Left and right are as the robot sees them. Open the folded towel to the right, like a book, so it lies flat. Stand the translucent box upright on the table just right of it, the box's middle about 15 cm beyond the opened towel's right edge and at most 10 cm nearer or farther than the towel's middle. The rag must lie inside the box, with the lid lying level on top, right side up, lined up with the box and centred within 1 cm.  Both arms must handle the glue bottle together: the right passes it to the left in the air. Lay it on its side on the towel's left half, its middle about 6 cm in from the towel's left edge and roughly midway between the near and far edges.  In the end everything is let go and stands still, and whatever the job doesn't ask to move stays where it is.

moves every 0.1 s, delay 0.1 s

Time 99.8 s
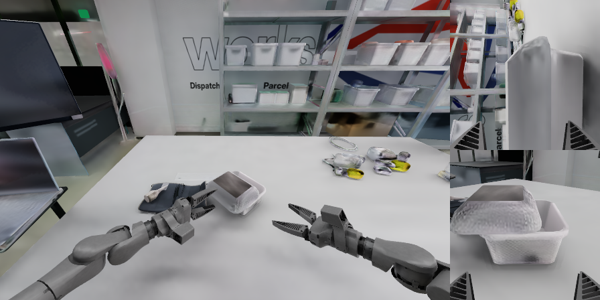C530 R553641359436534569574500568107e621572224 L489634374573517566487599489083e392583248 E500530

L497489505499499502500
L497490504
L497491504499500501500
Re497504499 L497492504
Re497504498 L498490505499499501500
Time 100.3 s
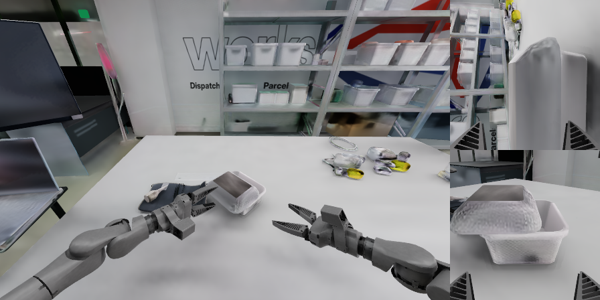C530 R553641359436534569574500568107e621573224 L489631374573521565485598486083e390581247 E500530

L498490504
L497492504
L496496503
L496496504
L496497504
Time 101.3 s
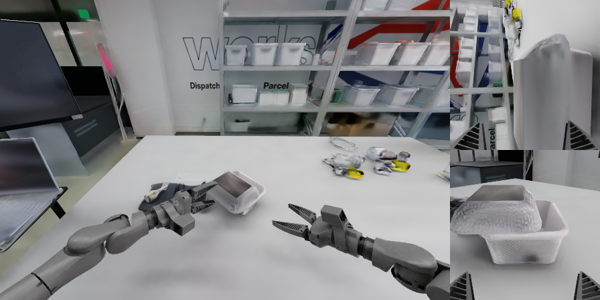C530 R553641359436534569574500568107e621573223 L489628375572522566484598485083e390581248 E500530

hold
L507500509
L516500517
L521501518
L519500517
L517501515
L516502512
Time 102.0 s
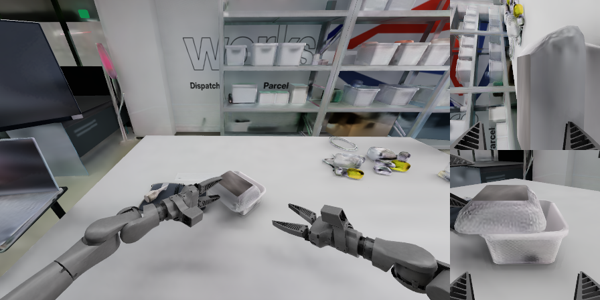C530 R553641359436534569574500568107e621573223 L495627383572521566485598485083e394584254 E500530

L513502509
L512503507
L510503505
L509504504
L508504502
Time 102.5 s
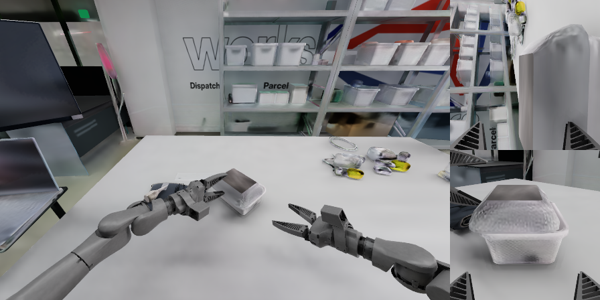C530 R553641359436534569574500568107e621573223 L499627388572521566485598485083e397587258 E500530

L508505502
L508505502
L508505502
L507505501
L506505499
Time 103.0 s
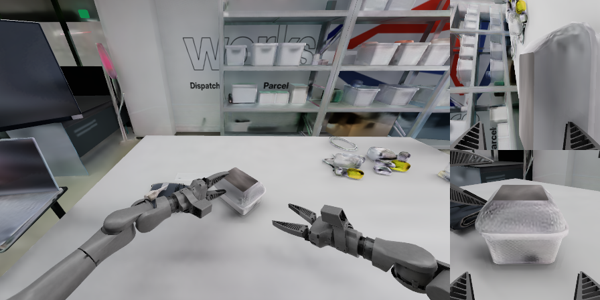C530 R553641359436534569574500568107e621573223 L501627390572521566485598486083e398588260 E500530

L505505497
L504505497
L504505497
L505505497
L503504497
L502502498
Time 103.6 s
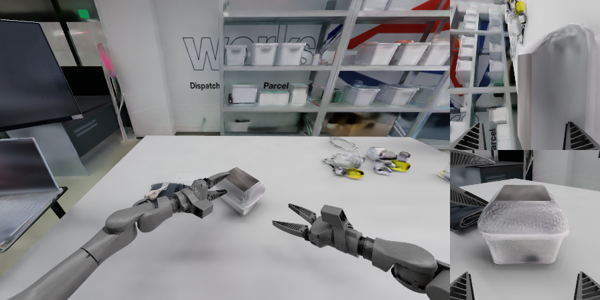C530 R553641359436534569574500568107e621573223 L502627390572521566484598485083e399588261 E500530

L501501499
hold
L492499492
L483497484
L474491479498500502500
L476490477496500504500
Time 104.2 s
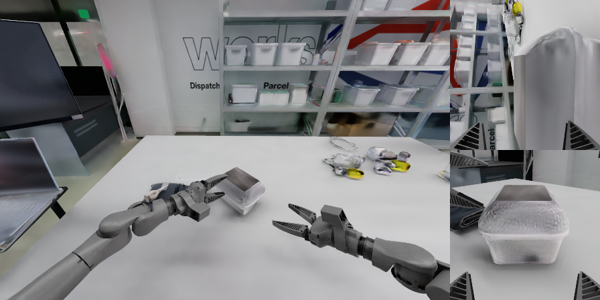C530 R553641359436534569574500568107e621573223 L498628386572523566483597485083e396586257 E500530

L480491479496500504500
L488495488
L489496491499500502500
L487493492499500502500
L487492492498500502500
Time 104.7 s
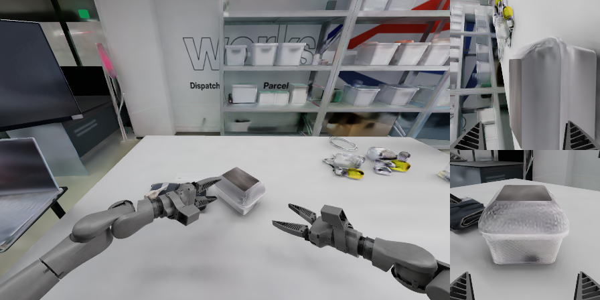C530 R553641359436534569574500568107e621573223 L491625378570530564478595480083e390580250 E500530

L490494493
L492494494499500501500
L493494495
L494494497499499501500
L494494497
